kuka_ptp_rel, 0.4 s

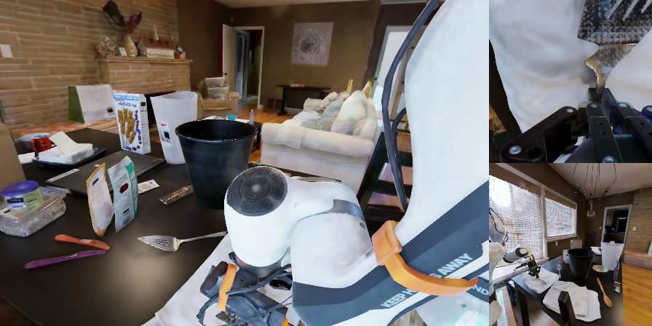R joints 108 34 -59 -154 17 160 116, 339 160 42, 17 -39 -90, 98 16 11, 10. Camera 155 496 483, 54 -74 -39, -80 -60 3

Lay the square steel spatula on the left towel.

PTP_REL {A1 0.16, A2 -0.13, A3 -0.18, A4 -0.07, A5 -0.05, A6 -0.05, A7 0.04}
GRIP(0.0)
